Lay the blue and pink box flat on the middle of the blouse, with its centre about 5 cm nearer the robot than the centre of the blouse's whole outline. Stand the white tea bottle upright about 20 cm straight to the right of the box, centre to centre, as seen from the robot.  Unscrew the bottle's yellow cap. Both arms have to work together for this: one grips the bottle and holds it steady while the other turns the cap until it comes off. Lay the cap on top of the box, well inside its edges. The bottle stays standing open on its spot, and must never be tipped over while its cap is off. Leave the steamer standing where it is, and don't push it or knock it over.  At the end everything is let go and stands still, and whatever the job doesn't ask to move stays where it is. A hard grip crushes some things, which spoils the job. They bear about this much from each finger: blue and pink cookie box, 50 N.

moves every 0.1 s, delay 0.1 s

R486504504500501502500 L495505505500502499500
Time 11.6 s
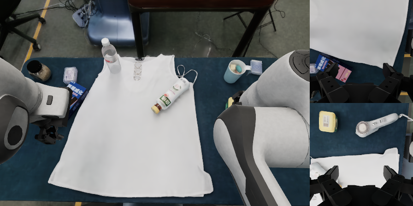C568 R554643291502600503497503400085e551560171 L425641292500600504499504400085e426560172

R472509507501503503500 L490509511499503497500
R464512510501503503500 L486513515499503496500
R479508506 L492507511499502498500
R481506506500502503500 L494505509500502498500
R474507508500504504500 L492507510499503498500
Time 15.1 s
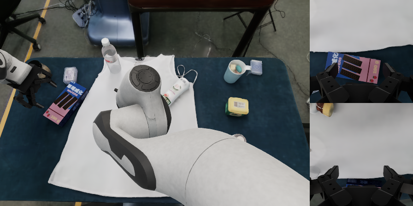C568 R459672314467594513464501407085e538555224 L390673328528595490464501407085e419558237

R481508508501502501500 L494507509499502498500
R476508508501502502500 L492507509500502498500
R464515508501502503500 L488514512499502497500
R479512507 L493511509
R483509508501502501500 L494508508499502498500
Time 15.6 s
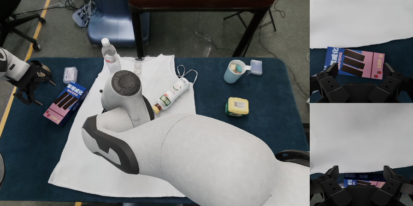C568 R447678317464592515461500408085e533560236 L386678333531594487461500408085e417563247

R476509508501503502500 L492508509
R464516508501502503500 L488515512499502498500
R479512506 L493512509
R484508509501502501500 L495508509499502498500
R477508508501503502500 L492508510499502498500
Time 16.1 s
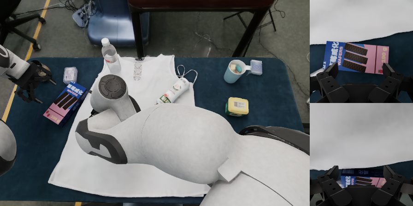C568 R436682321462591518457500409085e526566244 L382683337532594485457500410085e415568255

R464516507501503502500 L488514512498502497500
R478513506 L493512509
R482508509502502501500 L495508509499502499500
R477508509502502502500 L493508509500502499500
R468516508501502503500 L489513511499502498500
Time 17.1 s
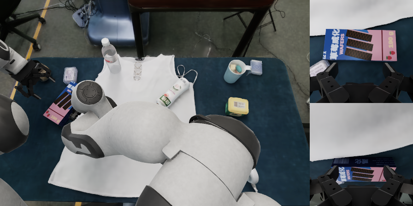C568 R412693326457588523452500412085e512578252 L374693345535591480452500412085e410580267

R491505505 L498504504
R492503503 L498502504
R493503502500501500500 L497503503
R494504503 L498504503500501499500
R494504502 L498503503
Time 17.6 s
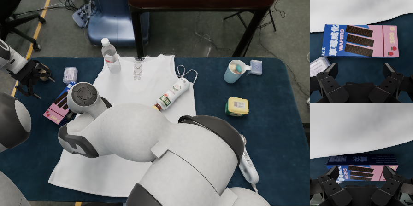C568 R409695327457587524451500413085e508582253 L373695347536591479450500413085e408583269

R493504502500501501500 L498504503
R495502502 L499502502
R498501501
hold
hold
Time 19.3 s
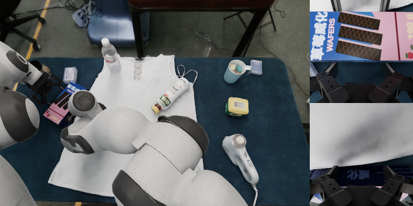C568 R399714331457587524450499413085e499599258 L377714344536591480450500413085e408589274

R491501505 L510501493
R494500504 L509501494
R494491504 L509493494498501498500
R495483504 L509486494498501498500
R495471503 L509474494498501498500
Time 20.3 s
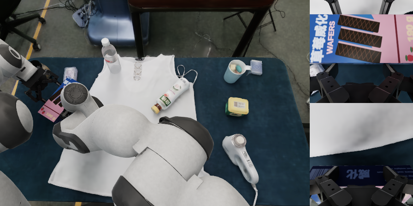C568 R399706331458588523450499413085e500594256 L378704344536591479450500414085e409583269

R494493505 L508498495
R494494504 L509499494
R495495503 L509501493
R495494504 L509501494
R495494504 L509500494
R494494504 L509500494
R508490499 L522496489499499499500
R522486494501499501500 L535492483
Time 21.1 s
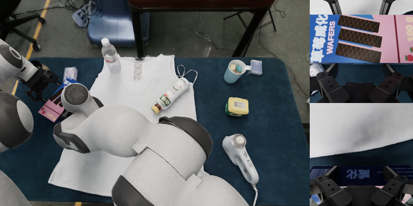C568 R400706331458588524450499413085e502593256 L378703344535591480450500413085e410582268

R520486494 L533493484499499498500
R518488495501498502500 L531495484498498498500
R518491494502497503500 L532498482498497498500
R521492494501498502500 L535498483
R523491494501498502500 L537497483499498499500
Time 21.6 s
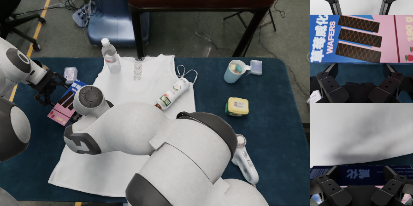C568 R415702326458588522453500412085e510584256 L393700338537591481453501412085e415574262

R521492493501496502500 L535500481498496499500
R525494491501496503500 L538501479499496499500
R527494492501497502500 L541500481499496499500
R526493492501496502500 L540500481499496499500
R524493490501496502500 L539501480499496498500
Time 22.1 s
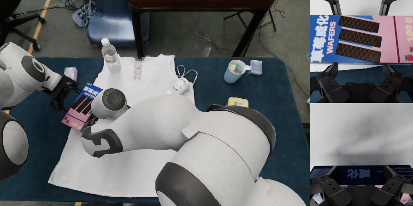C568 R431702321456588519460499408085e523577258 L408700331538591483460500408085e420567255

R525494491501496502500 L540501481499496499500
R525495491501497502500 L541502482499497499500
R524495491501497502500 L540502482499497499500
R525495490502497502500 L540502482500496499500
R524496490501497502500 L540502481500496499500
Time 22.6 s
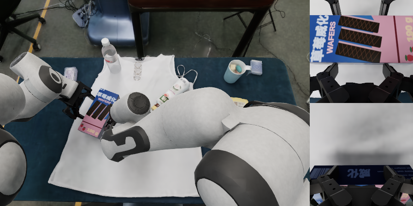C568 R448702316455588516466500406085e537573259 L425701324539591486466500406085e424563249

R524496490501497502500 L540503482499497499500
R524496490501497502500 L540503483499497499500
R524496490501497502500 L540502483499497499500
R523496489501496502500 L539502481500497499500
R522499490501497502500 L539505482500497499500
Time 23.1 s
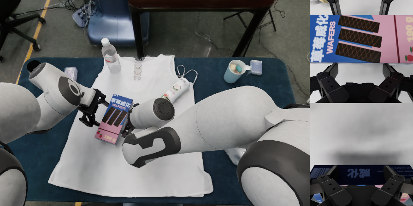C568 R466704310454588514471500404085e551571258 L442702317540591488471500404085e428560244

R521502491501497502500 L537507484499497499500
R515503492501498502500 L531508486
R507505495 L524510490
R502507497 L519512492500499500500
R499508498 L516513493
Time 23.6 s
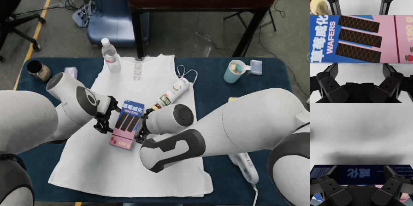C568 R477708306453587513473500404085e561571259 L453707312540591489474500403085e431560243

R499506499501499502500 L516510494
R495501500 L512504496
R493501501 L510504496
R492502501 L509505497
R493504501 L510508497
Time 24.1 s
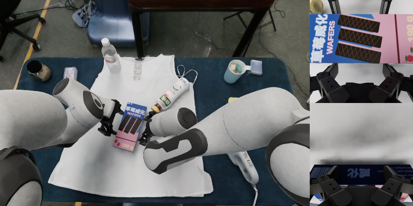C568 R479712305453587512474500403085e562574261 L455711311540591490474500403085e433561246

R493504501 L510507497
R493503502 L510506498
R492503501 L509505497
R492501501 L509504497
R492500502 L509503497
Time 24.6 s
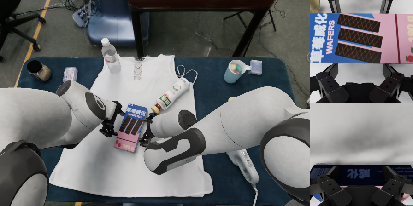C568 R479714304452587513474500404085e562576263 L456713310540591490475500403085e433563248

R493499502 L509501498
R493499502 L508501498
R493499502 L508501498
R493499502 L508501498
R493499502 L508500498
R493499502 L508500498
R500499500 L502500499
R506499498 L495500501
R513496496 L488498503
R517494494 L482496504
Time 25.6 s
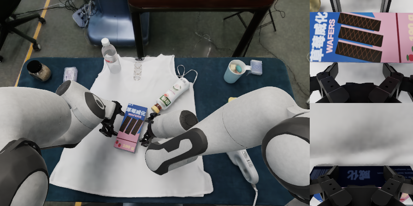C568 R482714304452587513474500403085e564574261 L454713311541591490475500403085e432562247

R517480495 L482482503
R514468495 L486468502
R512457505499495496500 L492461499500502501500
R511456513498490493500 L496466495500504503500
R509463520498488491500 L498472493500504504500
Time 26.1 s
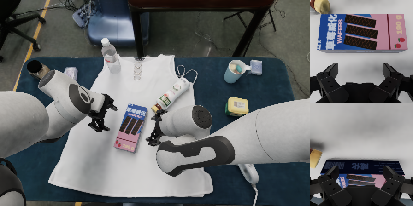C568 R489698306455589510481501402085e572567249 L448699313539591489472501404085e429557237

R509473518498488491500 L499471494500504504500
R508486514499487491500 L497470493501505505500
R508491517500486490500 L497471493502506505500
R509495517500486490500 L498474491502507506500
R508495517500485489500 L497475489502508506500
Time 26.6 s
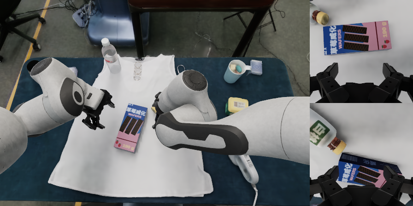C568 R493689315470595499506501400085e572563242 L447684310531594488462501408085e427553223

R509495518501485489500 L496476490502508507500
R509494519501486490500 L496475489503508506500
R509495517502486490500 L496476490503508507500
R509495517503486490500 L496476489503508506500
R508495518504486490500 L497476490503508506500
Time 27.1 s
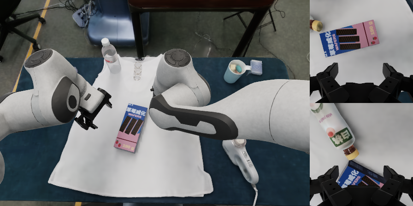C568 R498687324489599497533501406085e567563245 L446670306518598490447501415085e426552208

R508495518503486490500 L496476490503508506500
R510496519504486490500 L496476490504508506494
R509497519504486491500 L496476490504508506494
R508499517504487492500 L496478490504508505492
R507500514504490494500 L497482492503507504500
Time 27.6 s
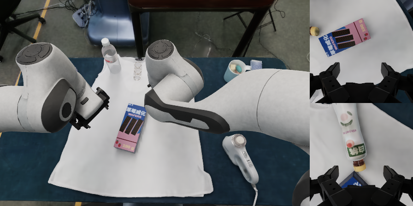C568 R502684333506600504557500418085e563564248 L444657302507600495435500424078e425553195

R506501512504492495500 L497486494503505503500
R503501506502495498500 L498494496501502502500
R502500506502496498500 L499495496501502502500
R502500507502495498500 L499494496501503502500
R503500507502495497500 L499492496502503502500
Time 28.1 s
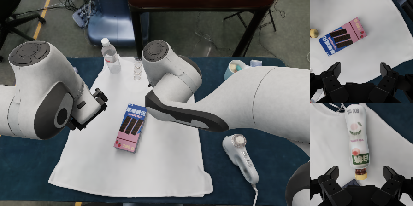C568 R504685337511599511565501424085e561565249 L444652300503600497430500429076e424554188

R502501506501496498500 L499493496501503502500
R502500506501496498500 L499495497501502502500
R502501506502496498500 L499494497501502501500
R502500505502496498500 L499493497502502501500
R501500503 L499496497
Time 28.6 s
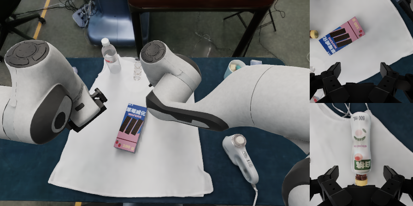C568 R505685340514598514571500429085e561565250 L443648299501600500427500431076e424555185

L500501498
L500502499
hold
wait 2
R505514504504500495500
R510528509509500491500
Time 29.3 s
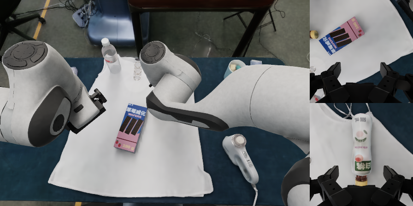C568 R507686341517597516571499430085e560566252 L443648298500600500427500432076e423555183

R506530508509501492500
R507527509507501494500
R512524513508501492500
R509525510507500493500
R507528509506500495500
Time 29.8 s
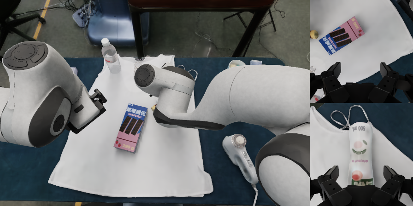C568 R511702345530591530571499429085e557571259 L443648298500600500427500432076e423555183

R512525514506501495500
R509519510504501497500
R504517507501500499500
R505512508501500499500
R505511506
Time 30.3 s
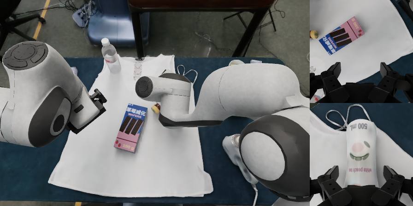C568 R516711350535587534570500429085e555577266 L443648298500600500427500432076e423555183

R501507502
R498497501501500500460
R499497500501500499460
R500500498500500500460
R501500500500500500460
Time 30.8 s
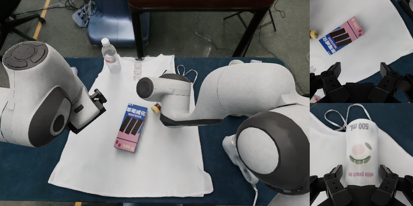C568 R516713350536587535570499429061e555579267 L443648298500600500427500432076e423555183

R500499501500500500460
R500500501500500500460
R500500500500500500460
R500500500500500500460
R500500500500500500460
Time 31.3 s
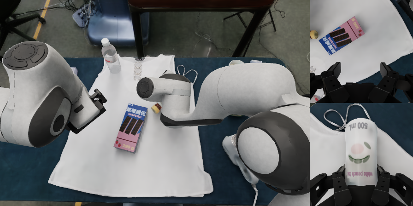C568 R516712350535587535570500429049e555579267 L443648298500600500427500432076e423555183

R500500500500500500460
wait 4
R500492500
R500485500
R500471500
R500462500
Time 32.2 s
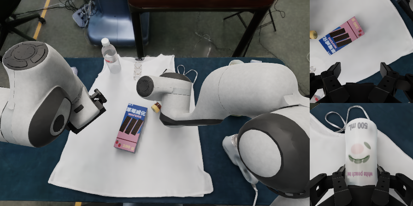C568 R516707351535587535570500429048e555577265 L443648298500600500427500432076e423555183

R500475499
R501492498
R501504498
hold
R500495503
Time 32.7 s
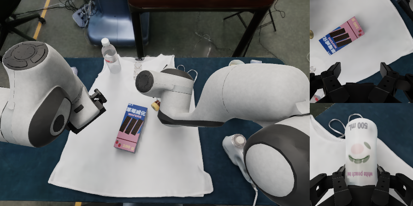C568 R516702350535587534570499429048e555573261 L443648298500600500427500432076e423555183

R499497501
hold
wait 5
R500488493495502505490
R500476485490505511490
R502467481487505514490
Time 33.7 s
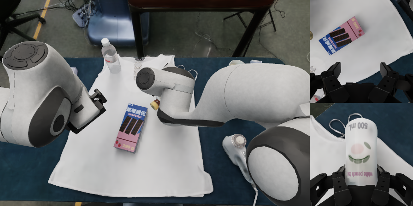C568 R516697348529592527567501426048e556570258 L443648298500600500427500432076e423555183

R502470480488505514490
R498483478487505515490
R499487480488505515490
R500493481489505515490
R499497481489505515490
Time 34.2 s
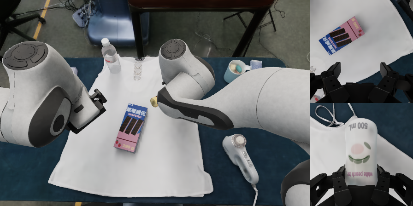C568 R516687338506600505559501419048e562563247 L443648298500600500427500432076e423555184

R498500480489505515490 L515501502
R498499482490504515490 L529501504
R498498490494502509490 L527501503
R498499489494503510490 L524500504
R495499485492505513490 L526499505
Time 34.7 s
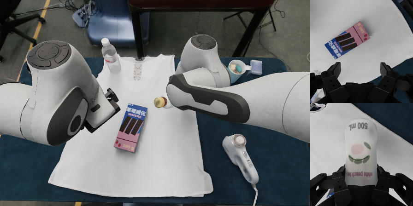C568 R516687330485598491553500415048e570563244 L453648300500600501427500432076e424554187

R499499489494503511490 L525500504
R501499490495503511490 L526501504
R494497486493504513490 L527500504
R496498488494503511490 L525500503
R502499491495503511490 L526501503
